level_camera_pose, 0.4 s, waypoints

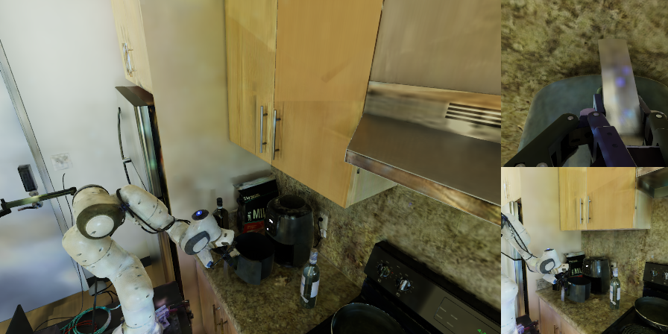R -105 933 940, 29 94 19, -55 0 84, 32. Camera 1056, 0 42 91, 100 0 0
R474733485529594519445500584032

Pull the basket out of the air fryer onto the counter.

R467732481527595518445500584000
